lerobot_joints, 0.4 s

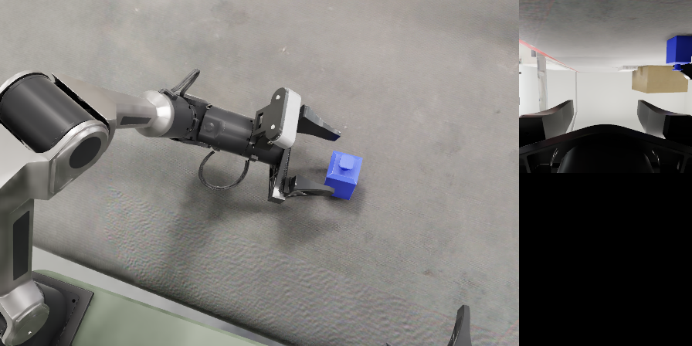R joints 5 0 1 8 18 -8, 177 -276 151, 97 13 -22, -13 99 0, 86. L joints -21 123 -57 73 -58 -33, 345 -18 73, 18 -92 -34, 98 19 0, 86. Camera 8 -33 793, 37 13 -92, 34 -94 0
{"right_j1.pos": 5.1, "right_j2.pos": 0.2, "right_j3.pos": 1.3, "right_j4.pos": 8.0, "right_j5.pos": 18.4, "right_j6.pos": -8.2, "right_grip.pos": 100, "left_j1.pos": -20.6, "left_j2.pos": 123.0, "left_j3.pos": -57.3, "left_j4.pos": 73.0, "left_j5.pos": -57.8, "left_j6.pos": -32.7, "left_grip.pos": 100}

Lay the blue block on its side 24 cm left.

{"right_j1.pos": 5.1, "right_j2.pos": 0.2, "right_j3.pos": 1.3, "right_j4.pos": 8.0, "right_j5.pos": 18.4, "right_j6.pos": -8.2, "right_grip.pos": 100, "left_j1.pos": -24.1, "left_j2.pos": 127.3, "left_j3.pos": -60.7, "left_j4.pos": 69.4, "left_j5.pos": -56.5, "left_j6.pos": -30.6, "left_grip.pos": 100}
